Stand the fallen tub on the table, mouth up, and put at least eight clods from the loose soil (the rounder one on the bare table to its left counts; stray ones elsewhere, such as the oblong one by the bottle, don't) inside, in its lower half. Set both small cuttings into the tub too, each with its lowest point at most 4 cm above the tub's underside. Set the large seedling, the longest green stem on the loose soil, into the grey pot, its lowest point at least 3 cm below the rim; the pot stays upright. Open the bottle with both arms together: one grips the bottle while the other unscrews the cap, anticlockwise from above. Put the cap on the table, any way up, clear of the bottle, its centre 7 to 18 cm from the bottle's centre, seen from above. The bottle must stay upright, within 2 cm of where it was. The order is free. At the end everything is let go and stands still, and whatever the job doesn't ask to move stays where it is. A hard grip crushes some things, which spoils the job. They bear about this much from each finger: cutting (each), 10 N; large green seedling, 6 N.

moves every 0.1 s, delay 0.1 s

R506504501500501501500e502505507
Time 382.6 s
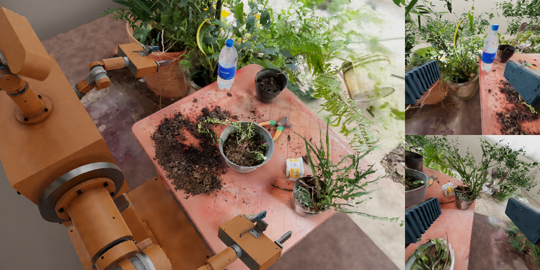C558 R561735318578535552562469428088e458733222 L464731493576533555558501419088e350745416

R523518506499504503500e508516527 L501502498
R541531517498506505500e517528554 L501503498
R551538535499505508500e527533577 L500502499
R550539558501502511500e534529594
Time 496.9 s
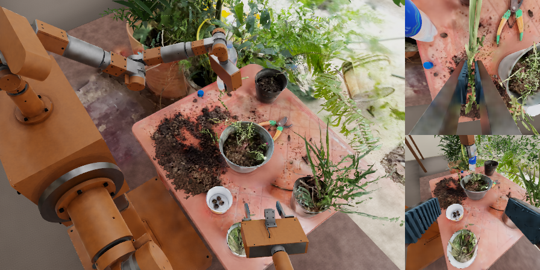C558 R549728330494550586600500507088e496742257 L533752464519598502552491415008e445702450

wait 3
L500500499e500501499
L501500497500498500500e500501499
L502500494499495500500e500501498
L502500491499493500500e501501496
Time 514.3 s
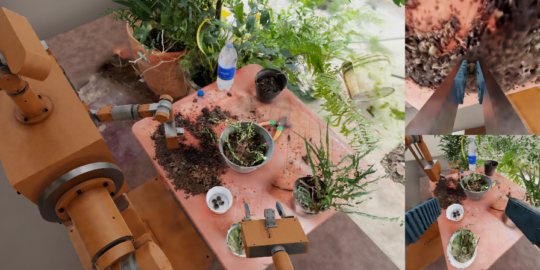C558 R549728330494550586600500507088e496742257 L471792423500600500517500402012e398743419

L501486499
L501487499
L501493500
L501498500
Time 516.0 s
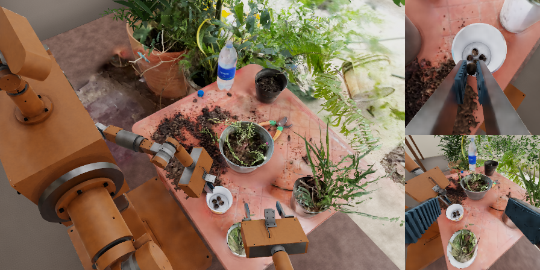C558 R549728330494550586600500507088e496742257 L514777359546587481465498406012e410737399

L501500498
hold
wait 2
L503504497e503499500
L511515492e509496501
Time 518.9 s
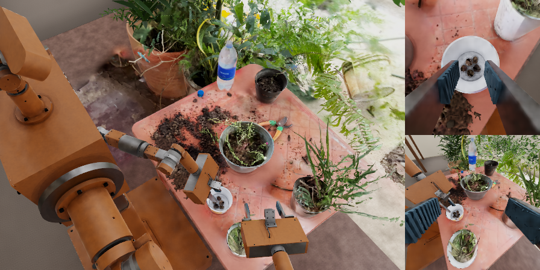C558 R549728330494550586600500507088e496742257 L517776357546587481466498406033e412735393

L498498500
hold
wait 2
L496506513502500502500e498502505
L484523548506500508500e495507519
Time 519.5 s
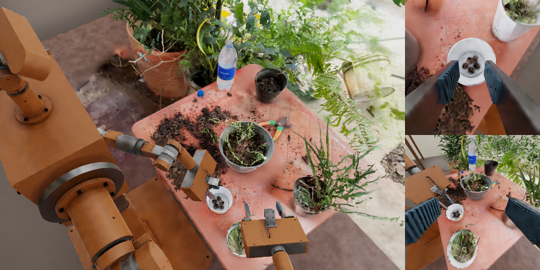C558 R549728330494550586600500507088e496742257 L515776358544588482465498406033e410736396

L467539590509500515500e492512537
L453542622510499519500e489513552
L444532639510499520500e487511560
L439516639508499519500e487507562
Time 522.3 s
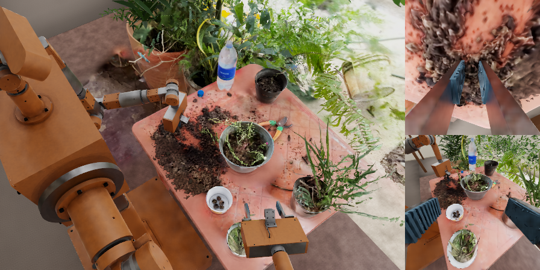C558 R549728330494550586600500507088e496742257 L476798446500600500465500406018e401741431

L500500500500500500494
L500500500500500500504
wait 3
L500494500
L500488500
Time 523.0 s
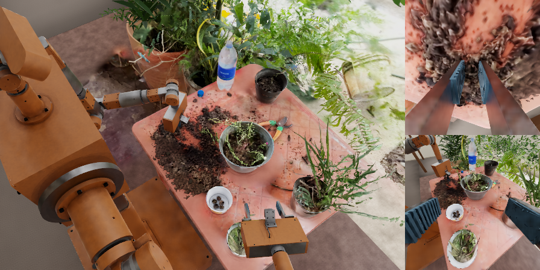C558 R549728330494550586600500507088e496742257 L475798446500600500465500406018e401741432

L501486500
L501486500
L501491500
L501491500
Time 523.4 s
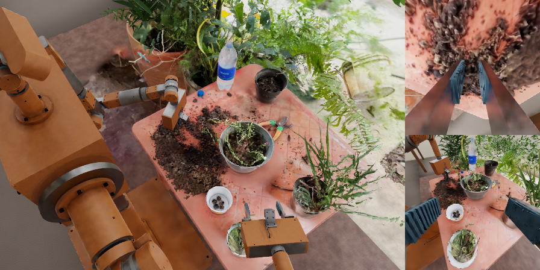C558 R549728330494550586600500507088e496742257 L475792446500600500465500406018e402740432

L500488500
L500486500
L500485500
L501490500
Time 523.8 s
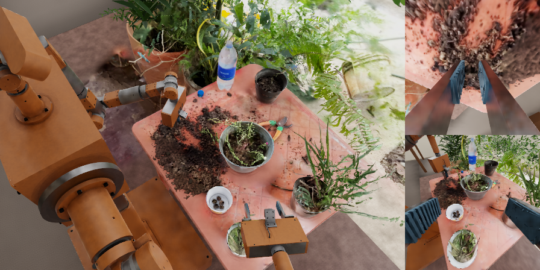C558 R549728330494550586600500507088e496742257 L475788446500600500465500406018e403740432

L501497500
hold
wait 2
L507502490500500498500e501501495
L524508462500500494500e503502483
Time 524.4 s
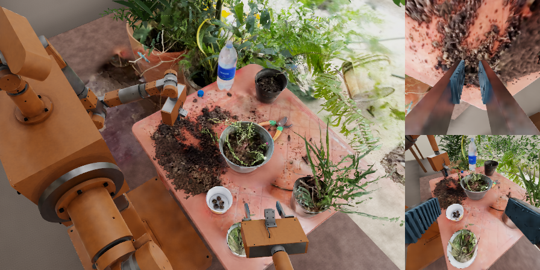C558 R549728330494550586600500507088e496742257 L477786446502600500466501406018e405740429

L544512426499500489500e507501468
L556509394496500484500e509500456
L560498370493501481500e510498449
L555484360491502480500e510494447
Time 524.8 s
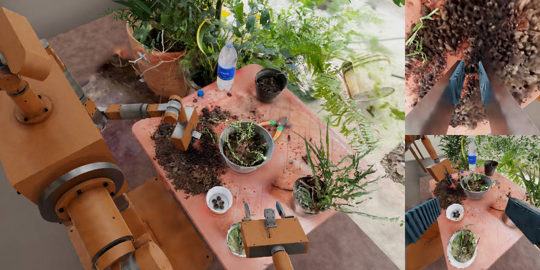C558 R549728330494550586600500507088e496742257 L500789404524597495467504406018e407739415

L545472366489502480500e508492452
L532468390489502483500e506492462
L516477432492502490500e504494476
L505491474497501497500e502497490
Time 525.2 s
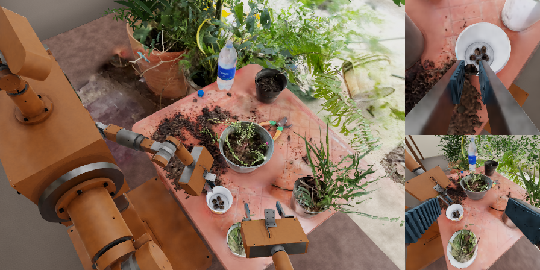C558 R549728330494550586600500507088e496742257 L515777359547586481464498407018e410737400

L501499495
hold
hold
hold
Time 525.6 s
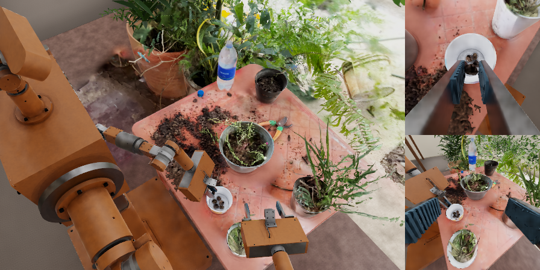C558 R549728330494550586600500507088e496742257 L515777358546587481464498407018e411736399

hold
L503505500e501500502
L511516498e507498505
L518528498e512496508
L520535501e515494510
L518533504e514494510
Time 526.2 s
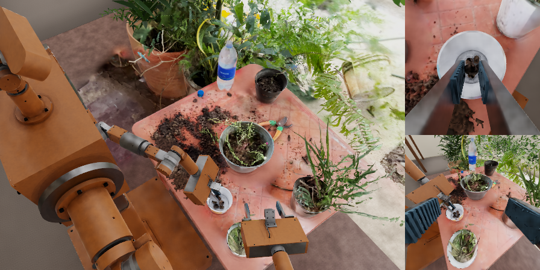C558 R549728330494550586600500507088e496742257 L520786357546587481464498407018e414735400

L512521505e510496507
L505508503e504498503
hold
hold
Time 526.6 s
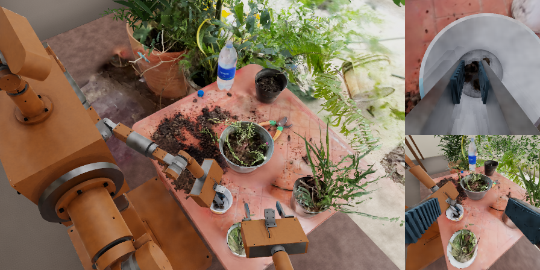C558 R549728330494550586600500507088e496742257 L523794358546587481464499407018e417734403

hold
hold
L500500500500500500514
L500500500500500500508
L497497500500500500510e492502487
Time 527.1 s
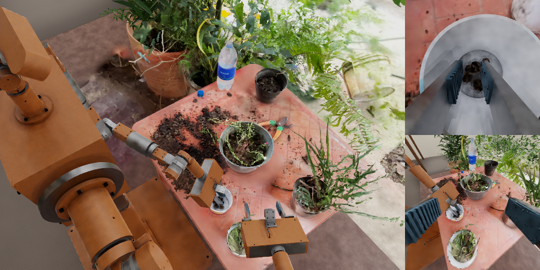C558 R549728330494550586600500507088e496742257 L523794358546587481464499407028e417734402

L495495499500500500506e489503484
L496497497
L498500499
hold
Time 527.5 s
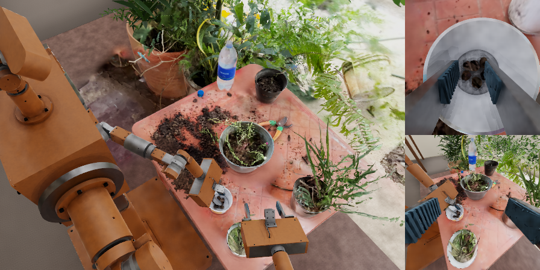C558 R549728330494550586600500507088e496742257 L523792358546587481465498406033e415734399

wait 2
L497492500e497501498
L488474502e489504494
L481463505e483506491
L483470505e485505492
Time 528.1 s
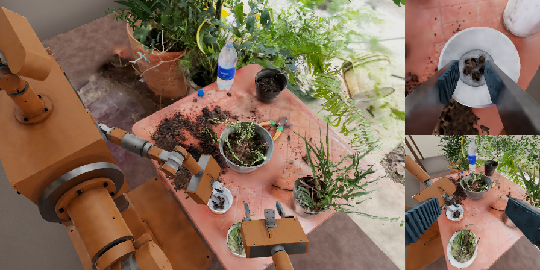C558 R549728330494550586600500507088e496742257 L518783359546587481465498406033e412735397

L491488502e493503497
L498498500
hold
hold
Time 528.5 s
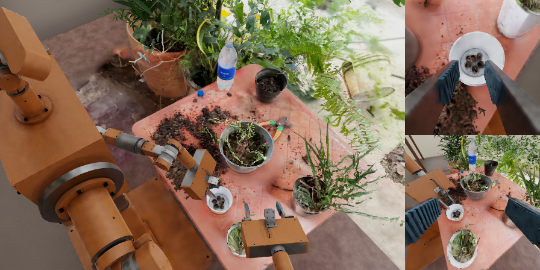C558 R549728330494550586600500507088e496742257 L516779360546587481465498406033e409737397

hold
L495504509501500501500e496502502
L480514534503499506500e489507509
L460523565506498512500e479512517
L441527590508498515500e470515523
L424525602508499518500e463516527
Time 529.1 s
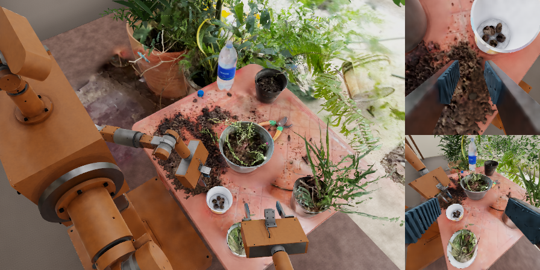C558 R549728330494550586600500507088e496742257 L500787385533594489466501406033e402740402

L412519604507500519500e461515529
L410509597506500517500e461512529
L415500582505500515500e465508526
L431495561504500512500e473505520
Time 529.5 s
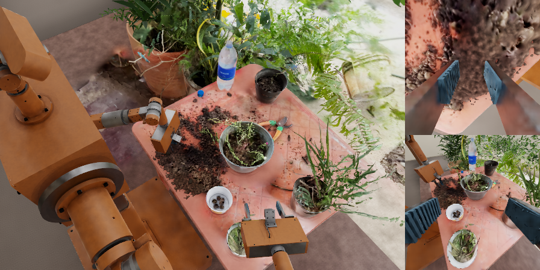C558 R549728330494550586600500507088e496742257 L463792425507600498465501406033e388745412

L459495535502500507500e484502512
L485498513e494501505
L497500502
hold
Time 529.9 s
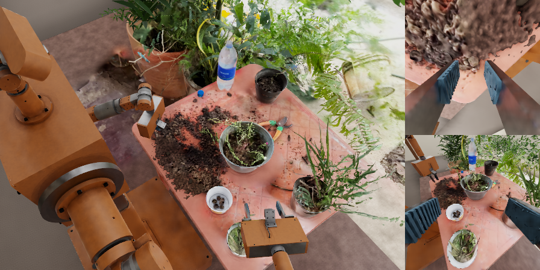C558 R549728330494550586600500507088e496742257 L452791434501600500466500406033e382746416

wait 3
L501508500e498500499
L501523498e493501498
L499525498e492501497
L498513499e496500498
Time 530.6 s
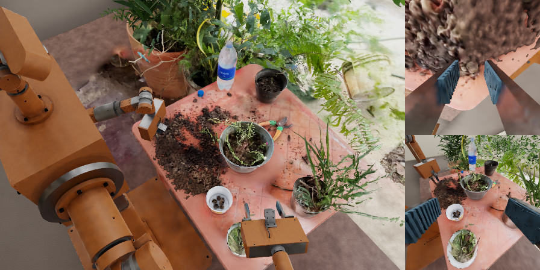C558 R549728330494550586600500507088e496742257 L453797433500600500465500406033e381746416

L499503500
L500500500
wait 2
L500500500500500500494
L500500500500500500494
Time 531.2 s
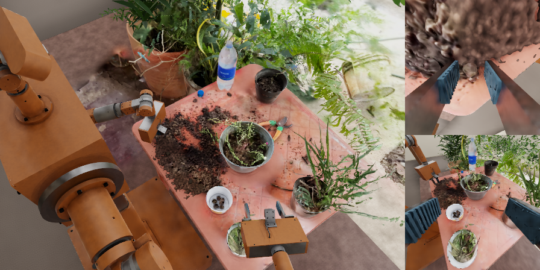C558 R549728330494550586600500507088e496742257 L453798433500600500465500406031e380746416

L500500499500500500487
L500500500500500500487
L500500500500500500487
L500500500500500500489
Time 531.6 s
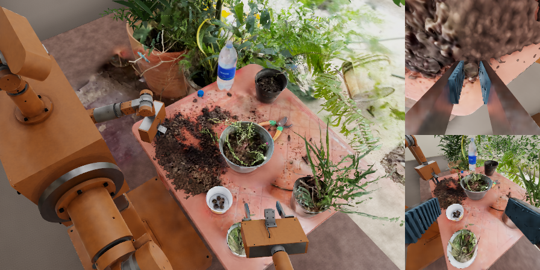C558 R549728330494550586600500507088e496742257 L453798433500600500465500406018e380746416

L500500500500500500491
L500500500500500500494
L500500500500500500494
L500500500500500500504
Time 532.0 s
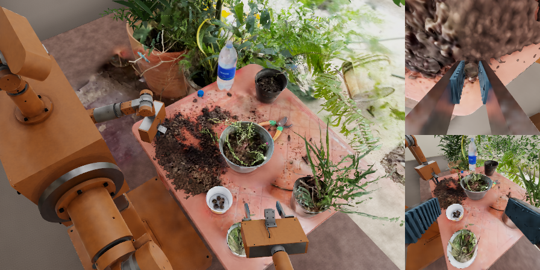C558 R549728330494550586600500507088e496742257 L453798433500600500465500406018e380746416

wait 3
L500495500
L500489500
L501486500
L501486500
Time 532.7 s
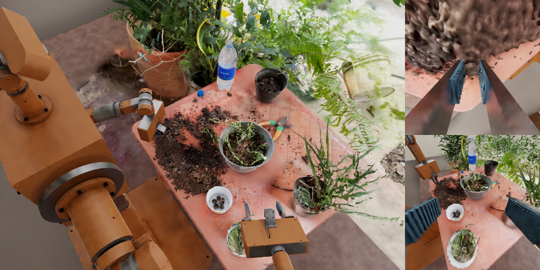C558 R549728330494550586600500507088e496742257 L452795433500600500466499406018e381746415

L501487500
L501486500
L501485500
L501487500
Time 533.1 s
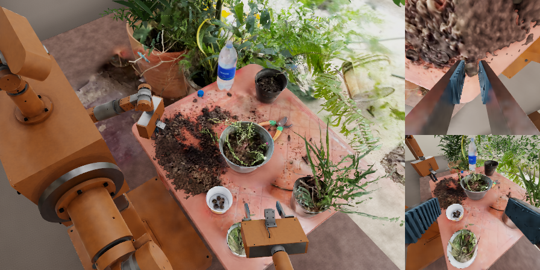C558 R549728330494550586600500507088e496742257 L452789433500600500466499406018e383746415

L501493500
L501498500
hold
hold
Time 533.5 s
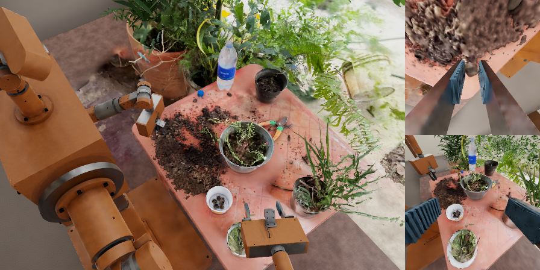C558 R549728330494550586600500507088e496742257 L452787433500600500466500406018e384746415

L508501493500500499500e503500498
L532504475499499495500e511498493
L561506450498499489500e521496486
L580503427496500485500e529493481
L588495407494500482500e535490477
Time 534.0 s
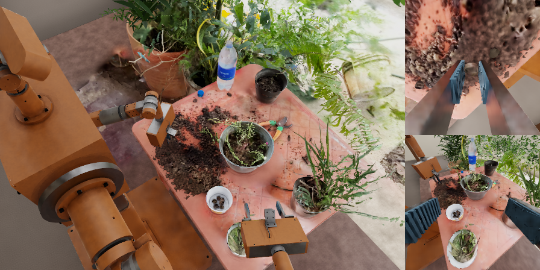C558 R549728330494550586600500507088e496742257 L475789414515599497467502406018e392744410

L587487396493501481500e537487476
L577480393492502482500e536485477
L562476402492502484500e532485479
L543478421493502488500e524487483
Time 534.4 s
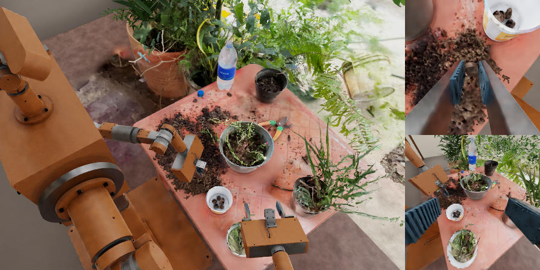C558 R549728330494550586600500507088e496742257 L509782370541590485466500406018e405739402

L523486452495501493500e514492490
L508495482498500497500e505497497
L501499497
hold
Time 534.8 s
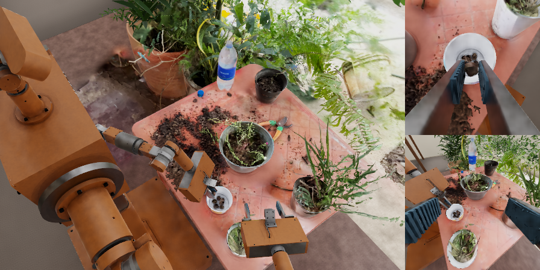C558 R549728330494550586600500507088e496742257 L515778357547586481465498406018e410737399

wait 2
L505509499e504499502
L515530496e511496506
L520545496e516494509
L515538500e514495508
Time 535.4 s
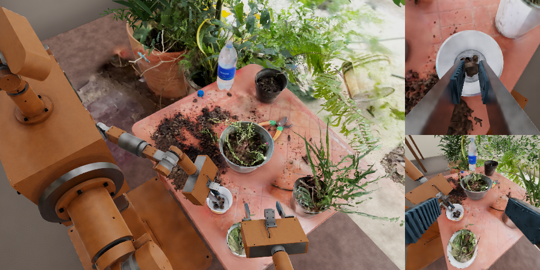C558 R549728330494550586600500507088e496742257 L520789356547586481465498406018e413736400

L506517502e507497504
L502503501
hold
hold
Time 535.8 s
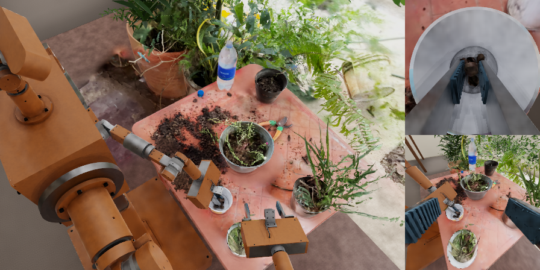C558 R549728330494550586600500507088e496742257 L521794357546587481465499406018e415735402

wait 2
L500500500500500500514
L500500500500500500508
L499497500500500500510e494500486
L497495501500500500506e492501483
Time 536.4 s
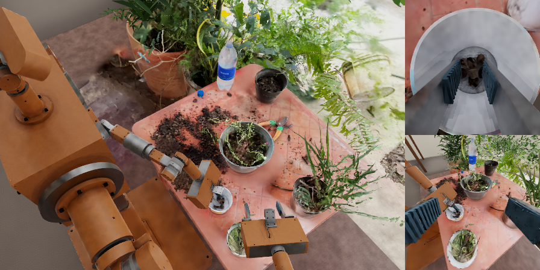C558 R549728330494550586600500507088e496742257 L521793357547587482465499406029e415735401

L497497498
hold
hold
hold
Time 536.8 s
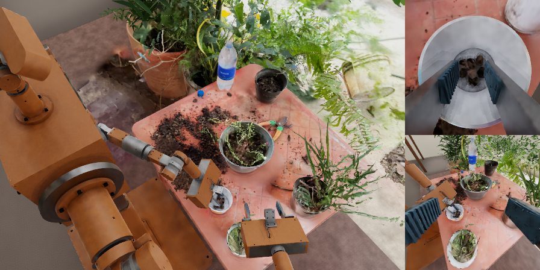C558 R549728330494550586600500507088e496742257 L521792357547586481465498406033e412735397

hold
L497491501e498501499
L489471503e492503495
L483457506e488504491
L484465506e490503492
L493485502e496501496
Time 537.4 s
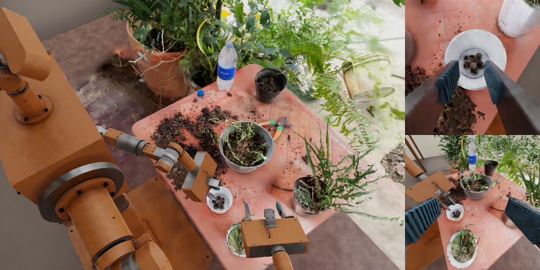C558 R549728330494550586600500507088e496742257 L516778360547586481466498406033e410736396

L499497499
hold
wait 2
L494506513501500503500e498502504
L478520548505500508500e491507515
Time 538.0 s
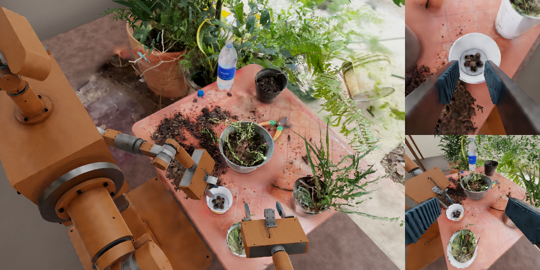C558 R549728330494550586600500507088e496742257 L514779360545587481465498406033e407738397

L457533589508499514500e481513528
L436537619509498519500e473516539
L420529632509499521500e469515545
L412515629508499520500e468512546
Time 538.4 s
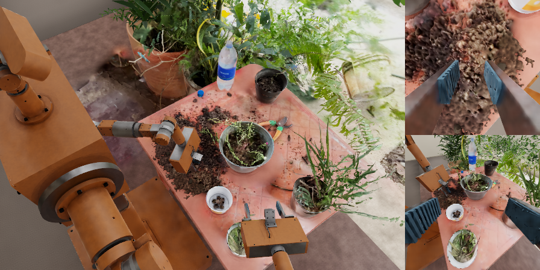C558 R549728330494550586600500507088e496742257 L488792406520598493465501406033e399742409

L415502613506499517500e470508542
L430494586504500513500e476504534
L456493551502500508500e485502521
L484496519e494501508
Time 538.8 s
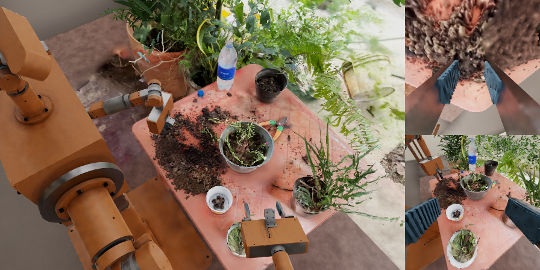C558 R549728330494550586600500507088e496742257 L458791444500600500466500406033e389745423

L498499503
hold
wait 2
L501507500e497501499
L502521500e494501498
